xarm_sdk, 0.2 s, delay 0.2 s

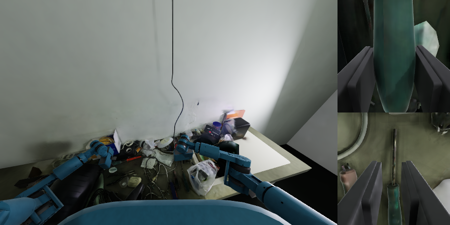R 505 -92 98, 6 1 -100, 12 -99 0, 15. L 522 512 68, 13 1 -99, -97 -20 -13, 27. Base. Camera 54 -2 867, 85 1 -53, 0 -100 -3
right.set_servo_cartesian([505.1, -91.8, 98.3, -179.7, -3.5, 7.1])
right.set_gripper_position(175)
left.set_servo_cartesian([522.3, 512.2, 68.2, -172.4, -0.8, -78.6])
left.set_gripper_position(316)
base.move(0.0, 0.0, 0.0)

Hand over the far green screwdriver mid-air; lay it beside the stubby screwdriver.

right.set_servo_cartesian([505.0, -91.6, 98.4, -179.8, -3.4, 7.1])
right.set_gripper_position(173)
left.set_servo_cartesian([488.6, 437.8, 115.1, -182.6, -4.7, -68.0])
left.set_gripper_position(0)
